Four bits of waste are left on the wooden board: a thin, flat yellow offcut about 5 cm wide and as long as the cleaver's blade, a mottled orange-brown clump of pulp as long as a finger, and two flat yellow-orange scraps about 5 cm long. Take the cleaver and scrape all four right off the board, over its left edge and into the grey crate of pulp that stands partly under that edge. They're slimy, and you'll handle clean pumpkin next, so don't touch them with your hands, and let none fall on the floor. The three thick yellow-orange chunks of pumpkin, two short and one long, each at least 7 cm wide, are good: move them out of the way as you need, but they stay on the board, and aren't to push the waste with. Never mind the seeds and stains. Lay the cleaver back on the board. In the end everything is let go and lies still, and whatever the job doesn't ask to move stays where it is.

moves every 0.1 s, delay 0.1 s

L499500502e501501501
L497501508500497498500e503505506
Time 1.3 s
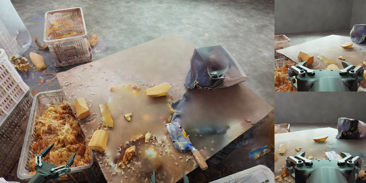C550 R530674308502523597600502497102e514660145 L430682328530521593595502468102e380662174

L494503515499493497500e506510512
L494506522498490495500e509515518
L494508527498488494500e511519524
L495511530497486494500e514521530
L497513532495486494500e516523535
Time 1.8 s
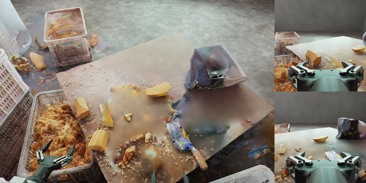C550 R530674308502523597600502497102e514660145 L425685339513523596599494488102e384669183

L501513533495486494500e518523540
L504513533494486494500e519521544
L510515530493487495500e521519547
L513511528493487497500e522517549
L517509525492488499500e522513551
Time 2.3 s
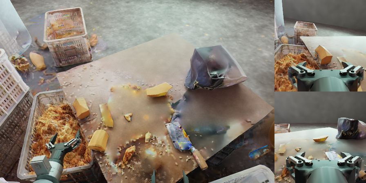C550 R530674308502523597600502497102e514660145 L426692354490534593598486516102e393678203

L520504523492490501500e521510552
L521499520493492502500e520506550
L520495517493493503500e520503547
L518492514494494504500e519500544
L516488512496494505500e517498540
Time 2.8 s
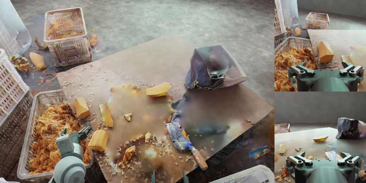C550 R530674308502523597600502497102e514660145 L433693362473546585594494533102e403681226

L514488509496495505500e514496534
L512488507497497505500e512496528
L508489505498498504500e508496520
L506494503e505498512
L504497502e503499505
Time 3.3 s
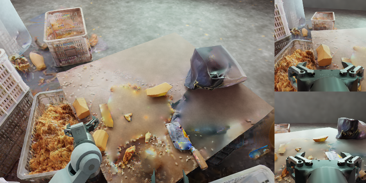C550 R530674308502523597600502497102e514660145 L437688365465548581592503539102e408680240

hold
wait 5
L496508511496498498500
L492517523491497496500
L490512521493497497500e496492529
L489512521493496497500e490490533
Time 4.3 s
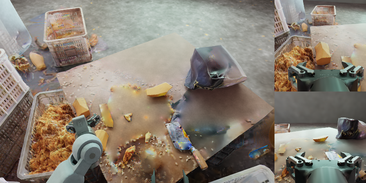C550 R530674308502523597600502497102e514660145 L437692370465556575591502541102e411678247

L487515526491496497500
L486517531490496496500
L485520530491496496494e496483536
L487522529491496496494e489481538
L483518526493496498495
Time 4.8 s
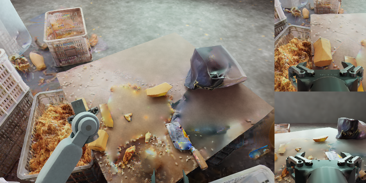C550 R530674308502523597600502497102e514660145 L432702383466570563589502546098e409672262

L488516521496498499500
L490517516
L490515512498499500500e480488517
L491511509e477487518
L490506510500500502495
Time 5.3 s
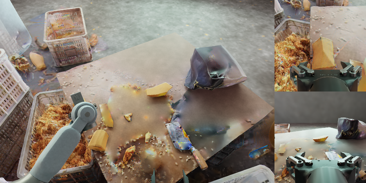C550 R530674308502523597600502497102e514660145 L428709391466574558588503548096e405666271

L496507507500500501495
L496507505
L495505505e484491510
L496505505e482490511
L492503506
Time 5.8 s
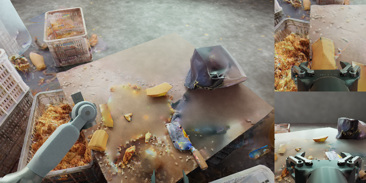C550 R530674308502523597600502497102e514660145 L427712393466574558588503548092e400663275

L497504504
L497503502500500500460
L497500502500500500460e494497503
L498499501500500500460e494497503
L497499501501500500460
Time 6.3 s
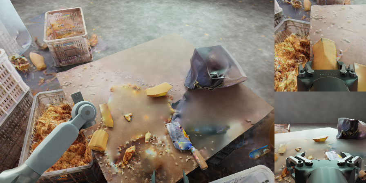C550 R530674308502523597600502497102e514660145 L427713394466574558588503547067e398661277

L497499501501500500460
L497499501500500500460
L498499501
L498499501
hold
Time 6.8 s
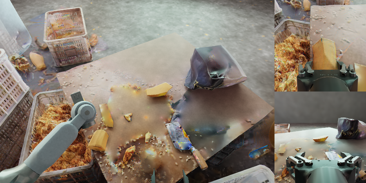C550 R530674308502523597600502497102e514660145 L426713394466574558588503547067e397661278

hold
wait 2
L501486508
L503472516501501500490
L507473529501504500490
L511485535500507499490e500474526
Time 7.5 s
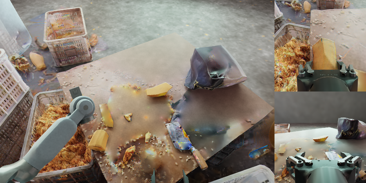C550 R530674308502523597600502497102e514660145 L426706400467573559589503545067e398656282

L509493534500508500490e497472526
L503494536501508502490
L504498536500508501490
L505501534500507501490
L504500520500504500490e504479515
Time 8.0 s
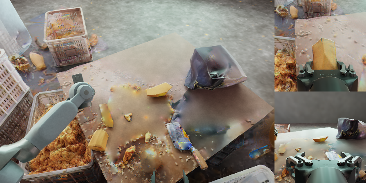C550 R530674308502523597600502497102e514660145 L429704418476573564595503532067e400645292

L504506515499503500490e504481513
L503508517500504501490
L502509516500503501490
L504508512
L503506508500502501490
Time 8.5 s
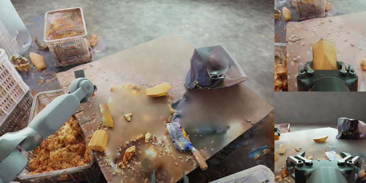C550 R530674308502523597600502497102e514660145 L430708425479574564596503528067e404637298

L503505505
L503506504e505491505
L505507504e507490505
L503505505
L503506503
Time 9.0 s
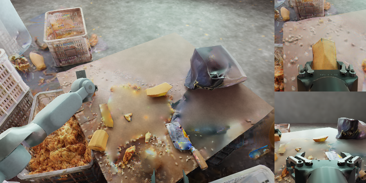C550 R530674308502523597600502497102e514660145 L431711427480574564596503527067e407633300

L503507503
L503505501
L503504499
L503504498
L503504498
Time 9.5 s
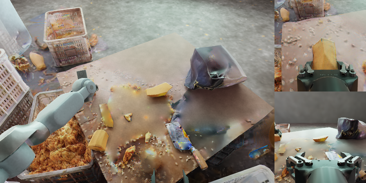C550 R530674308502523597600502497102e514660145 L431712428479573565596504527067e410632300

L503504498
L503504498
L503504498
L503503498
L503503498
L503503498
L503503498
L502503498
L502503498
L502503498
L502503498
L502503498
L502503498
L502503498
L502503498499500499528
L502503498499500499528
L502502499500500500524
L498496503501500501509
L498495503
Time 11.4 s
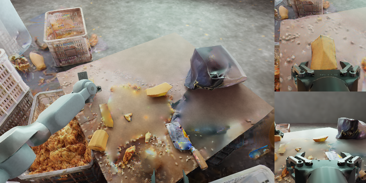C550 R530674308502523597600502497102e514660145 L432713427480574564596503526093e411632300

L498496502
L498498501
L498499501
L498479498
L499458495
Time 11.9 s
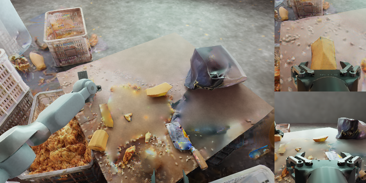C550 R530674308502523597600502497102e514660145 L430711427479574564596505527093e409631301

L508441501
L516439505503501499500
L519439513505501499500
L518441519506501500500e506473511
L519444521507501501500e512468512
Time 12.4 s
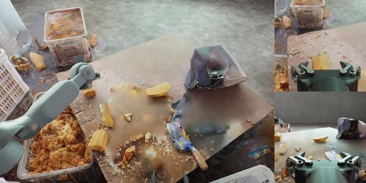C550 R530674308502523597600502497102e514660145 L435683430479571567596503527093e405626303

L518443523507501502500
L515444520507500502500
L512442519508500502500
L507442517509500502500
L505441515509501502500
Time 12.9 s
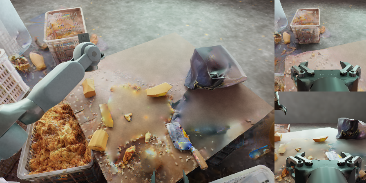C550 R530674308502523597600502497102e514660145 L442655441477560576596503527093e410613307

L501440512510501503500
L500438510511501503500
L495439509512501503500e484482503
L493439507512501503500e482481502
L490438506512501504500
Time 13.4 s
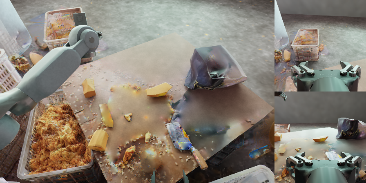C550 R530674308502523597600502497102e514660145 L440626446476544587597503526093e406605308

L492438505512501503500
L492443505512501502500
L493447504511501502500
L497470502506500502500
L501489501
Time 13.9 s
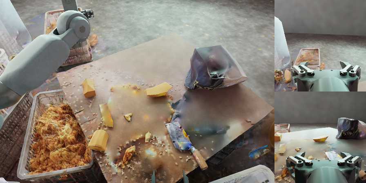C550 R530674308502523597600502497102e514660145 L435600449474527593597502526093e400599309

L502501500
hold
hold
R499499502501500501500e500501502
R495495508502500503500e501505506
R490490516504501507500e502510513
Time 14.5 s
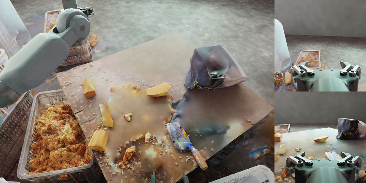C550 R529674309502522598600504497102e515661147 L436601449474526593597503526093e401598309

R484484525506501511500e504515521
R477480532508501514500e505519528
R471476538509500517500e506522536
R463474543508499519500e507524543
R456472546507498520500e508524550
